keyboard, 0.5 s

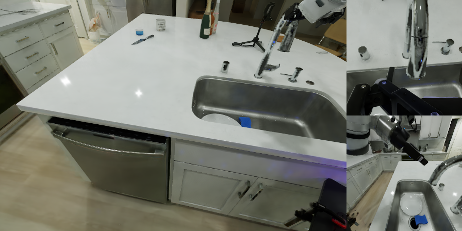R 476 162 675, 25 62 75, 96 -2 -30, 89. Camera 525, 3 69 73, 100 -4 0

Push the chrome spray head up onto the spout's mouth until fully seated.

-
